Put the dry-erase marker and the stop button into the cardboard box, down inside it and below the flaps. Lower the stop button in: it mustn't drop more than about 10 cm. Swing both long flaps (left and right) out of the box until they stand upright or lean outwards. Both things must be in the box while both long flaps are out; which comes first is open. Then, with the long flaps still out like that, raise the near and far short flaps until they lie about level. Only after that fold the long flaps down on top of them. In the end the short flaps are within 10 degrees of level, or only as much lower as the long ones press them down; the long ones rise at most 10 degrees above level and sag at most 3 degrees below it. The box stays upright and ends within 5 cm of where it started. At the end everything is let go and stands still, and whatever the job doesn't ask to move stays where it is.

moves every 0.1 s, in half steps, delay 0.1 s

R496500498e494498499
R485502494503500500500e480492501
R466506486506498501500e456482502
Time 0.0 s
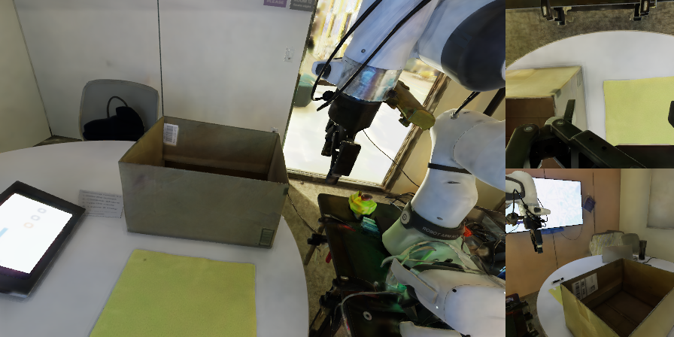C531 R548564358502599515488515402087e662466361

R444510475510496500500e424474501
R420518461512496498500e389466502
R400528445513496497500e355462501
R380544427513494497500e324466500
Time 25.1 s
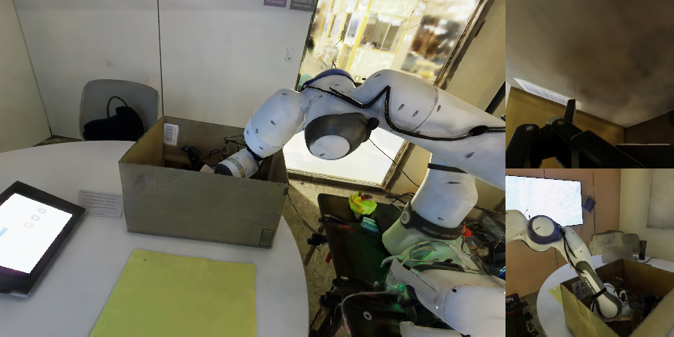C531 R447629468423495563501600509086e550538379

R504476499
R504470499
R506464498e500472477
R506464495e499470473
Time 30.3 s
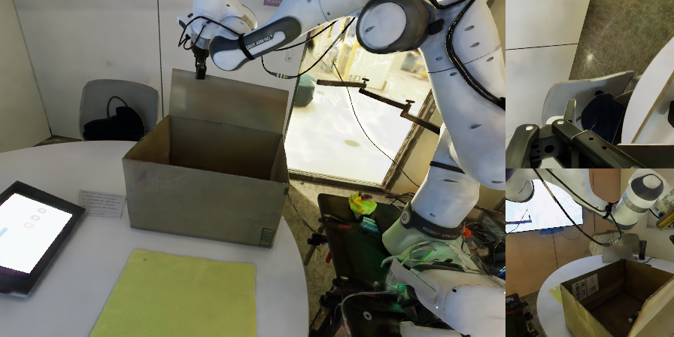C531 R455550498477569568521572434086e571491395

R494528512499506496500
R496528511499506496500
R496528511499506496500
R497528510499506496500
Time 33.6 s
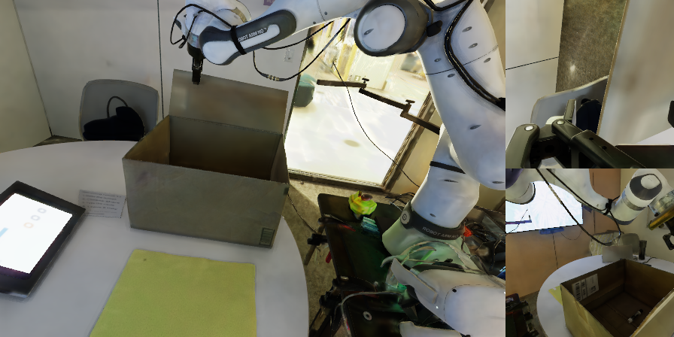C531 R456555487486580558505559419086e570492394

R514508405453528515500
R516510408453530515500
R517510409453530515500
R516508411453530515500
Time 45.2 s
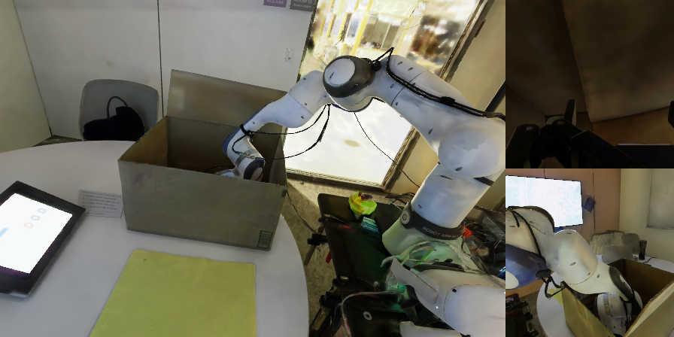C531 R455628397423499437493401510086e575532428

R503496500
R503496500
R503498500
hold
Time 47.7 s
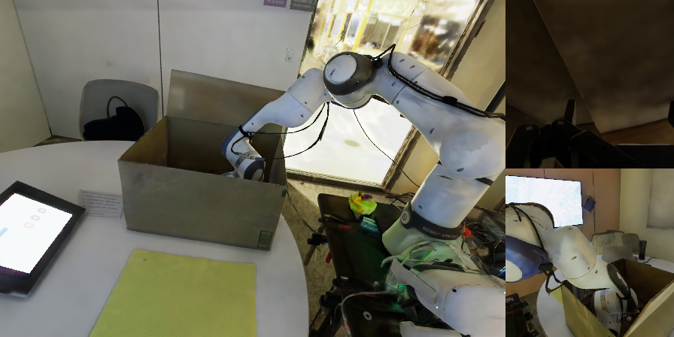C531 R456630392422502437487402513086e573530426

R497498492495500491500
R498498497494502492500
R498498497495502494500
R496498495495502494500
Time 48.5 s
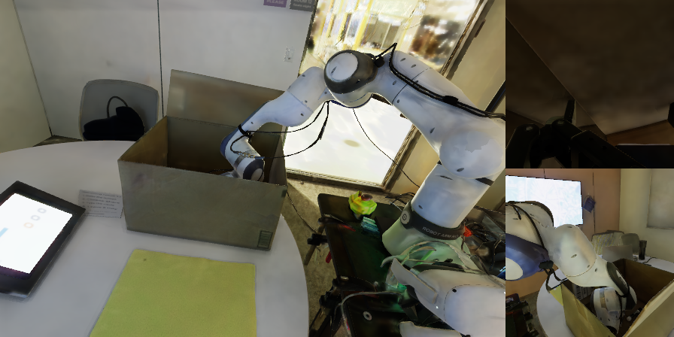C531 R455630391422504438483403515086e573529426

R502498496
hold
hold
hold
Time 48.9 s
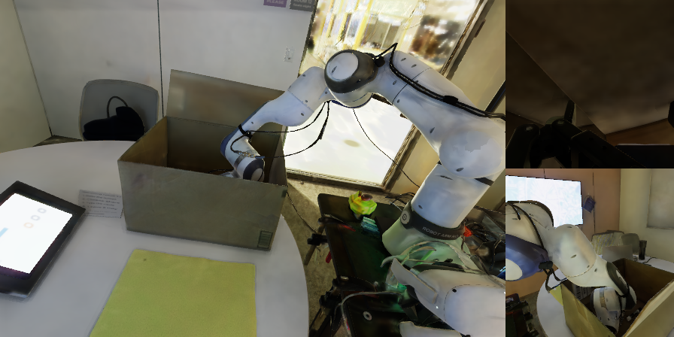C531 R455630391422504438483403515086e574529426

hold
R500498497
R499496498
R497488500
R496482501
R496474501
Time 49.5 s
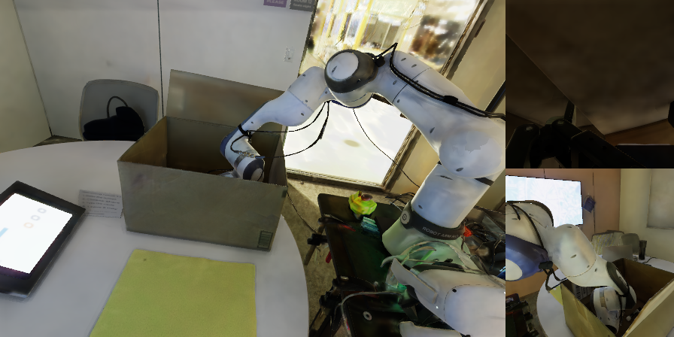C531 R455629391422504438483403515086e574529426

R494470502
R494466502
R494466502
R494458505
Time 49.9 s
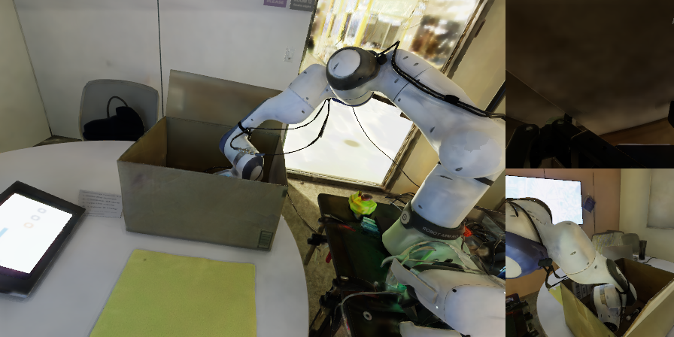C531 R454626390422503437483403515086e574527426

R492454506
R494456518502500503500
R497460525502500506500
R500464536506500511500
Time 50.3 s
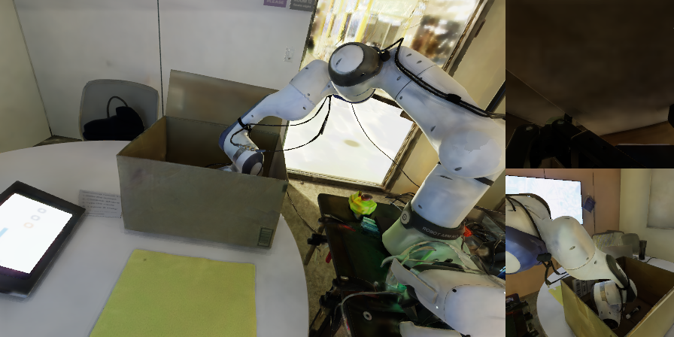C531 R454623391422504437483402514086e575524426

R504466543508500517500
R506468549512502521500
R505472555516502523500
R503490546515502522500
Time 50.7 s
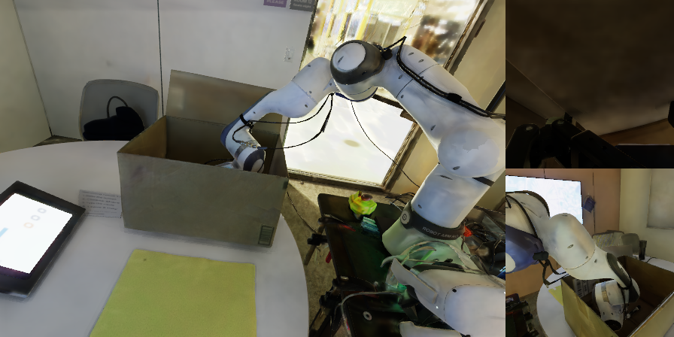C531 R454621394422503437487401511086e576524427

R500506536511500517500
R496508524507500515500
R492514516504500512500
R487516513503500513500
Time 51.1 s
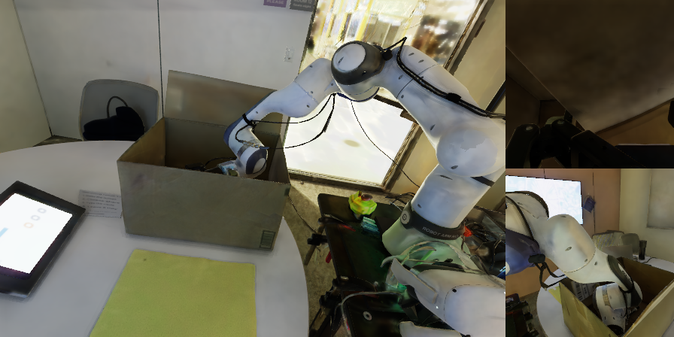C531 R457623398422504437490401506086e577524428

R484514512502500512500
R486520514502500512500
R486526514503502510500
R486528508501502507500
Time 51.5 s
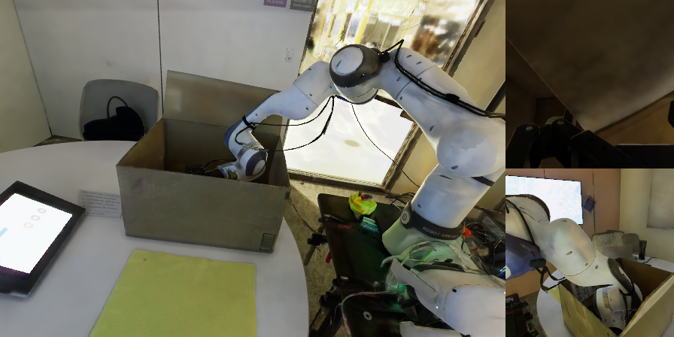C531 R456624398423502437492401507086e577526429

R485528504497502505500
R486526501495500504500
R485522504
R485518510
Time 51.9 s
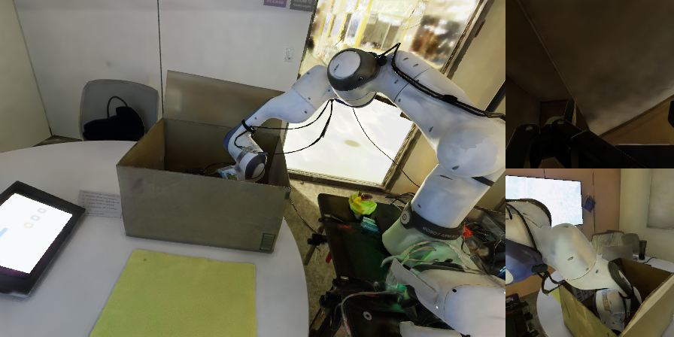C531 R456626397423501437492401509086e577529429

R486514514
R487512516
R487510516
R488510514
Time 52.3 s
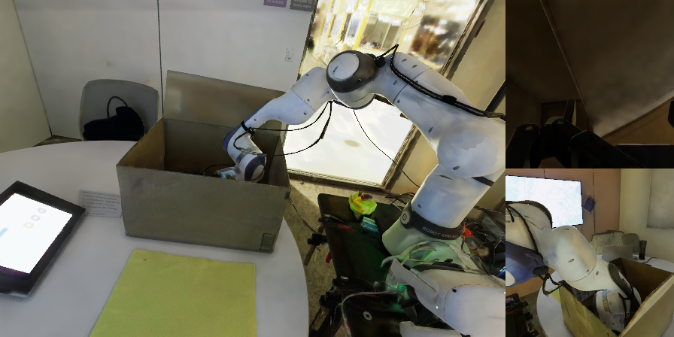C531 R455626397422500437492401510086e576530429

R492512512
R495512507
R498508504
R498504501
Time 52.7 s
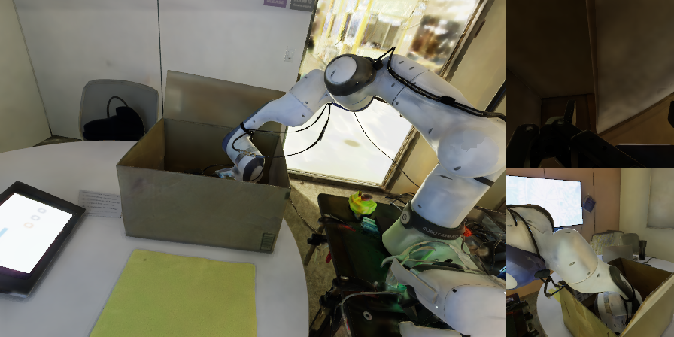C531 R454627398422499437493401510086e576532428

hold
hold
hold
R503498500
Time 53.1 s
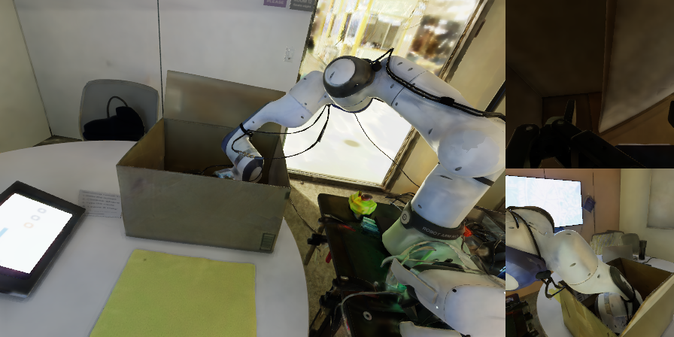C531 R454628398422499437493401510086e575532428

R503498500
R503498500
R503498500
R503498500
R503498500
R504494499
R504492499
R506484498504500502500
R510476497507498502500
R513466494511496504500
R518458493514496504500
R522458495517496505500
R524460498519496505500
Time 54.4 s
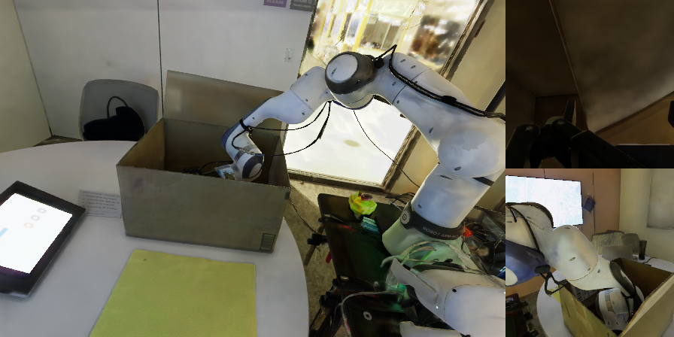C531 R454623398424500435495400506086e576529428

R527466509522498505500
R528468516525500506500
R527462522531502506500
R527460524536502507500
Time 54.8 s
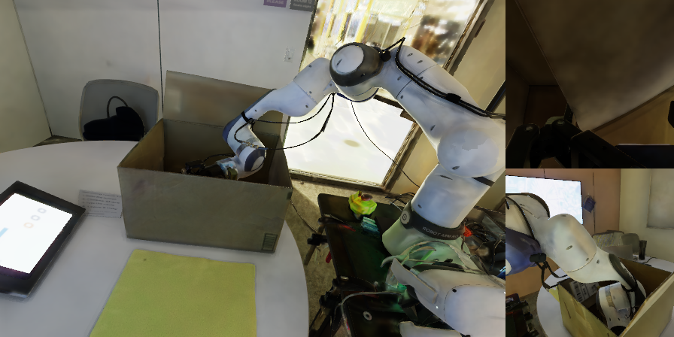C531 R456621401424504435496400498086e577523428

R527454524542504505500
R529450523547506501500
R532446521547504498500
R532440518547504498500
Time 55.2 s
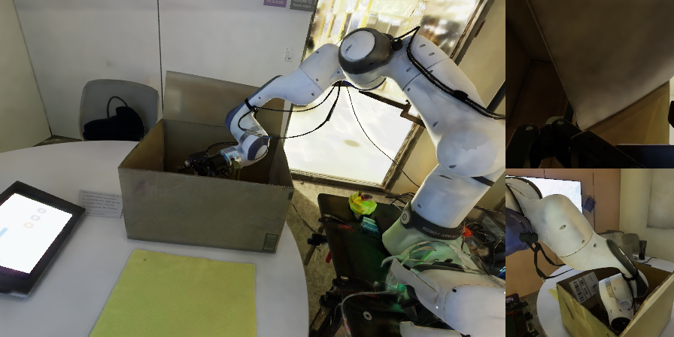C531 R457615407424516438498403477086e580513426

R531434516542502498500
R531432516534502498500
R527428514526500494500
R524426514520498489500
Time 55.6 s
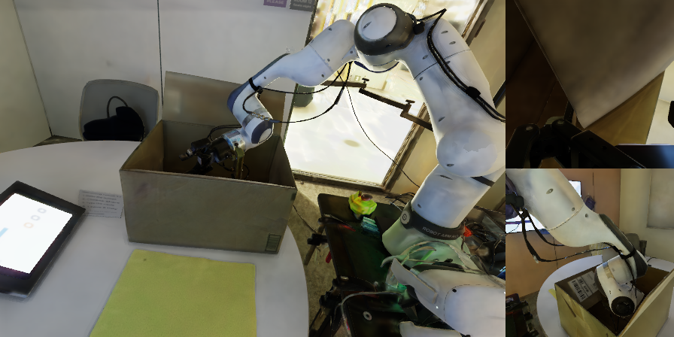C531 R459606412424528442496408461086e583500421

R520418512513498477500
R514412512507498467500
R511398507504500456500
R507388505501502450500
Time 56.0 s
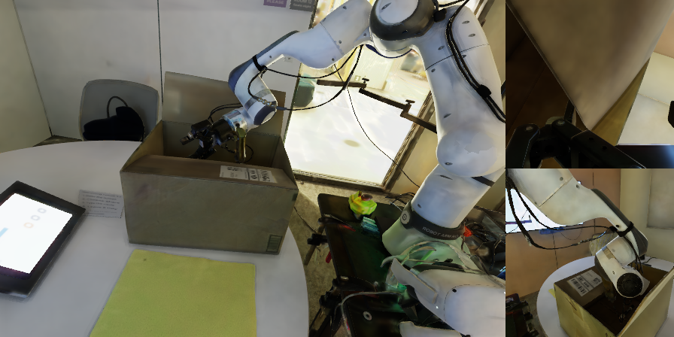C531 R459593416429538441486410459086e586490415

R506378485505498452500
R503372469508492455500
R508376440509480467500
R512384419508470475500
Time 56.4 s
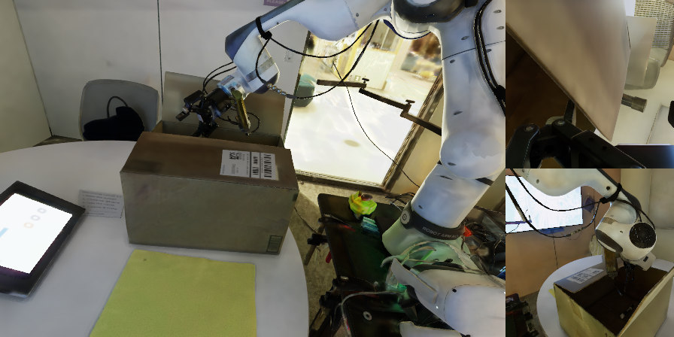C531 R459577414440553441469416455086e589481406

R513400400509466483500
R512412390510462484500
R509434393510464487500
R506448398510466490500
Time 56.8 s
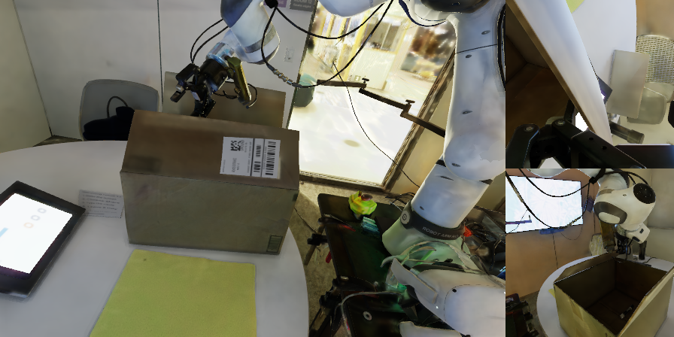C531 R461560401457562435469422445086e591475398

R502460406509468493500
R502470406509470495500
R500476403509470495500
R500480403509470495500
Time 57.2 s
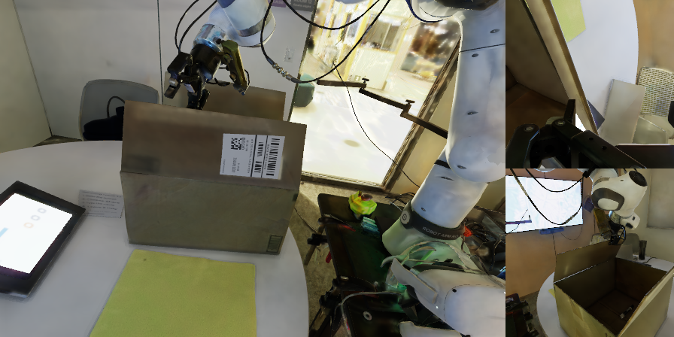C531 R463554387471568433475427436086e590474393

R499488399509470495500
R497494397508468497500
R497500400508470497500
R498512404507468499500
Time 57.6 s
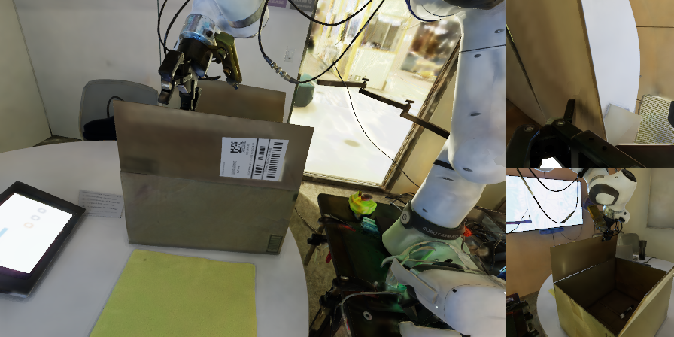C531 R465553371485574435483433428086e588474389

R498520407507468499500
R510518461504476499500
R522510511500482500500
R523504538498490501500
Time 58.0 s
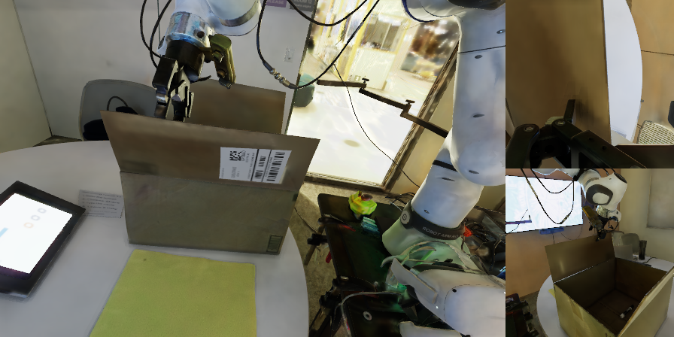C531 R467555362494578437490437423086e587474387

R533498558500492503500
R546494563502492506500
R558492566505492506500
R551494544505492506500
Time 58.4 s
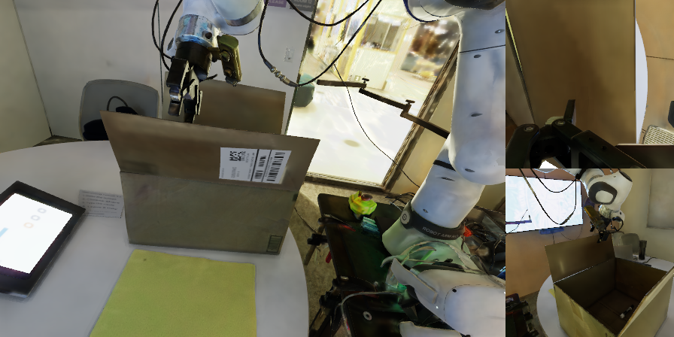C531 R472555372496578438489438422086e589473389

R564496539511492507500
R575498533515492506500
R588500537519492505500
R575500530517492505500
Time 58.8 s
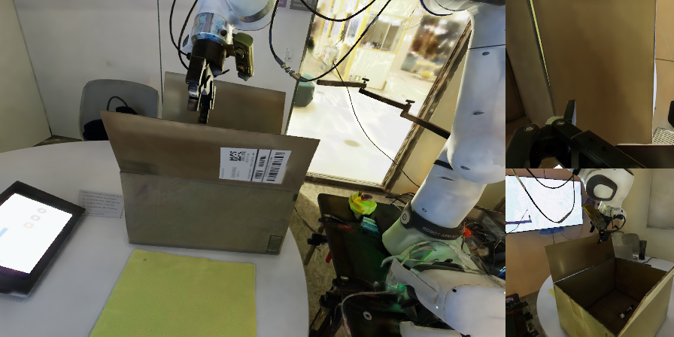C531 R479554378496581441489441420086e594470387

R577500533517494505500
R583502536518492506500
R591504543519492505500
R573504534515492506500
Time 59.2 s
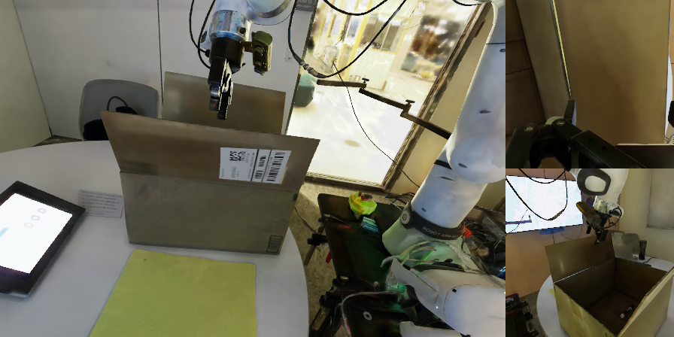C531 R491554385498586450488450414086e602465382

R575504533518492506500
R577504536518492506500
R584506541521492507500
R567506533518492506500
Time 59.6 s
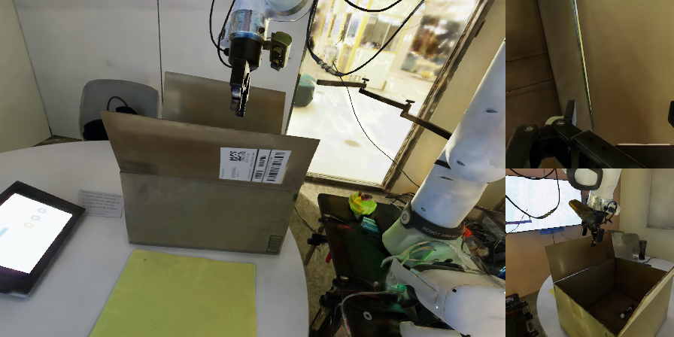C531 R500553391499590456488456411086e609463378

R569506535519492508500
R571506538521492507500
R579508544522492508500
R563508534519492508500
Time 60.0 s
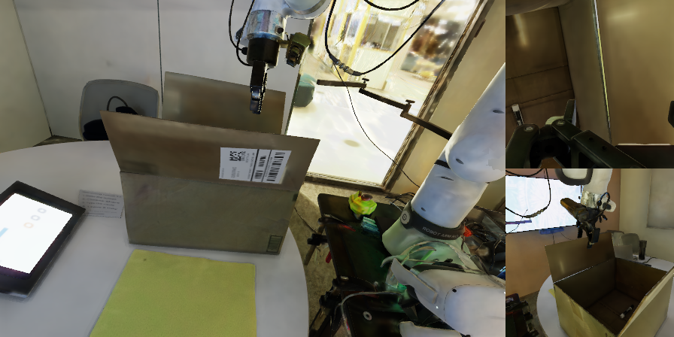C531 R511553397500593463487463408086e616461372

R564506536519492508500
R567506539521492507500
R572508545521492507500
R560508537519492508500
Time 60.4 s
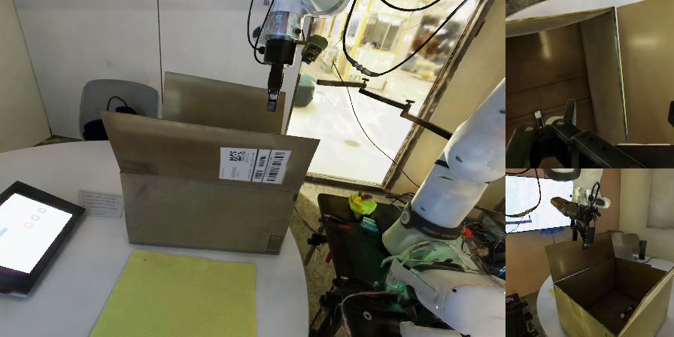C531 R523553404501596472486472405086e624459366

R555508533518490506500
R545508528516490508500
R538508526515490506500
R532506523513490507500
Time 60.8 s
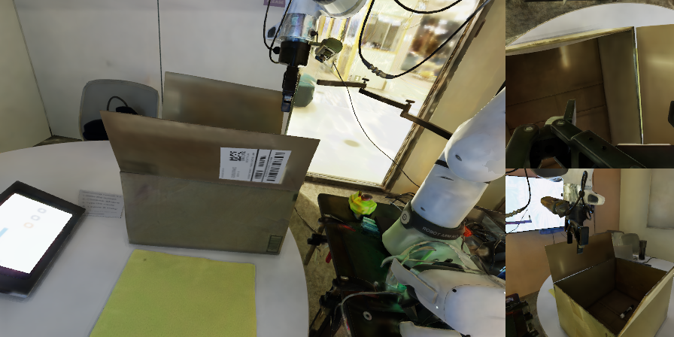C531 R531553408501598478486478403086e630459362

R526506520512490506500
R519506518511490507500
R515508516511490507500
R512508516509488505500
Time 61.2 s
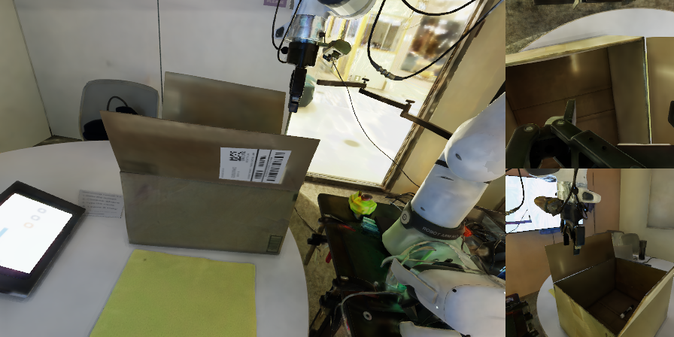C531 R535553410501598481485482403086e633460359

R512508516509488505500
R512506516508488507500
R508506514508490507500
R503506510505490506500e501504479
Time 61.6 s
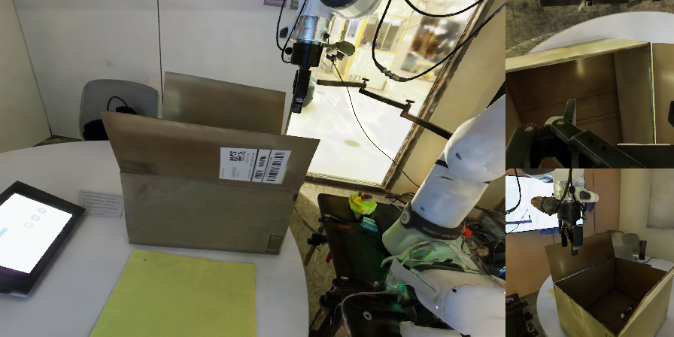C531 R538553412501599484486484402086e634460358

R498506507505490506500
R494506505505488506500
R490506500504488505500
R489506499504490505500
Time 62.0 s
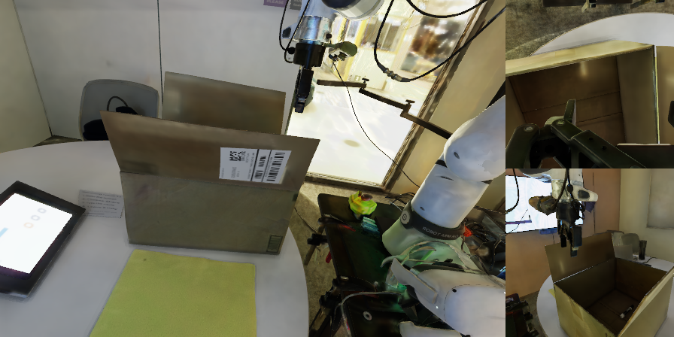C531 R539553413501599485487485402086e635460356

R490506497502492506500
R493504498501494504500
R496502498
R496498498
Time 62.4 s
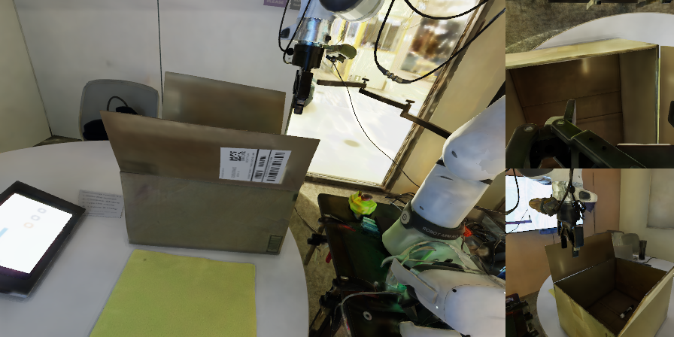C531 R538554413500599487490487401086e634460355

R496498498
hold
hold
hold
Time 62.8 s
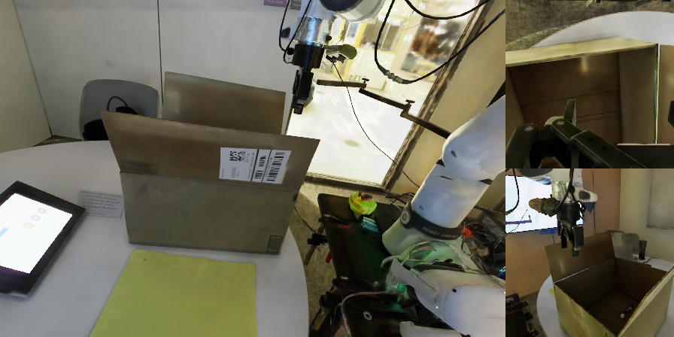C531 R538554413499599486491486401086e634460355

hold
R509508508499504498500e501500504
R536530533501514494500e503498513
R578564566500528487500e506496526
R627602595501544479500e510494541
R673640605502556470500e511494555
R703668591501560463500e512494567
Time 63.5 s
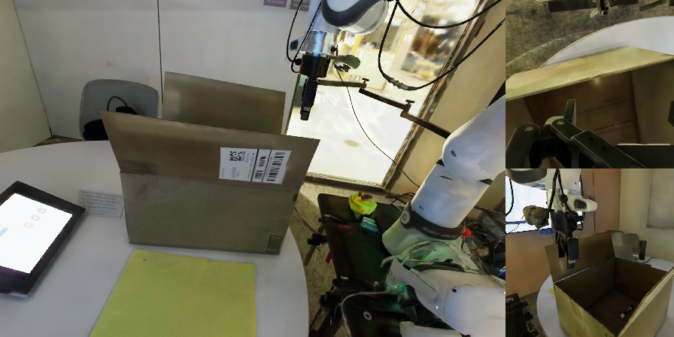C531 R553564425503599486473487404086e635460358

R649630552502544470500e508496555
R655634525501544469500e508498555
R665638502499544467500e511498555
R687650481498548463500e513500558
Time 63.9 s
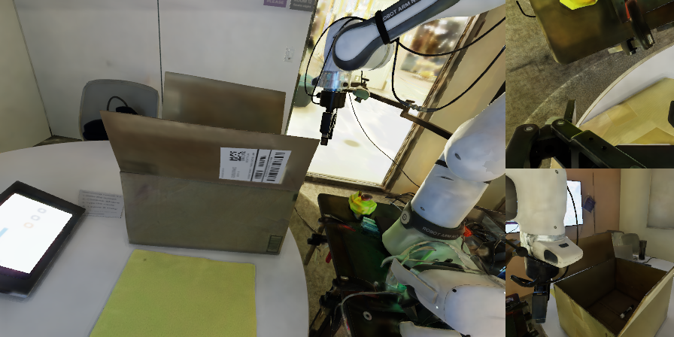C531 R579586432513597482450491414086e637459366

R689650454495546465500e513502558
R665632437496540470500e510502551
R625600436497530474500e507502541
R581564451499520480500e505502529
